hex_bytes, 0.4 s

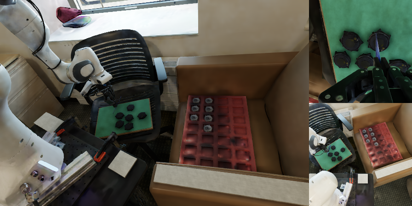R -365 701 719, 16 97 -18, -5 19 98, 7. Camera 545, -13 71 70, 98 19 0

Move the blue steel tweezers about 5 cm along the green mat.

8B27C28467A99684B3FF8
